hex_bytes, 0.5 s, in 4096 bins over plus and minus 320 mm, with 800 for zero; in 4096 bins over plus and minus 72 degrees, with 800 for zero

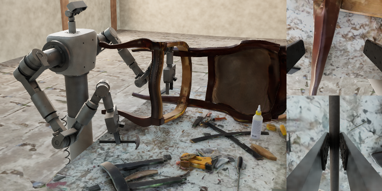R -131 790 1469, 20 98 0, 0 0 -100, 15. L 185 731 2108, 2 100 0, -34 1 -94, 94. Camera 874, 0 34 94, 100 0 0

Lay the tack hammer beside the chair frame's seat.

82C7FA7EA8058017EDFFF800800800800800800000
